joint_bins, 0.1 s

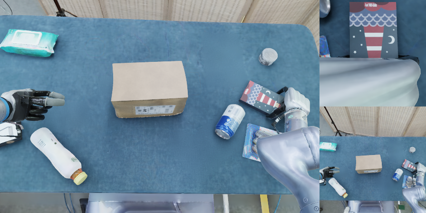R joints 72 -106 -65 -58 20 42 41, 478 -434 13, 22 41 -89, 87 -50 -1, 94, tips -15 79 127, -23 161 130, -26 82 77, -42 82 68, -57 81 56. L joints -47 -46 -14 -102 117 -10 -146, 398 263 178, 34 -92 -21, 55 37 -75, 54, tips 8 90 120, 24 136 140, 34 77 102, 40 80 69, 56 80 59. Camera 148 7 758, 38 -3 -92, 2 -100 4

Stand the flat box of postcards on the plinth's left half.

134 134 128 115 122 133 133 125 128 128 128 128 128 128 128 128 128 128 128 128 128 128 128 128 128 128 128 128 128 128 144 128 128 128 128 128 128 128 128 128 128 128 128 128 128 128
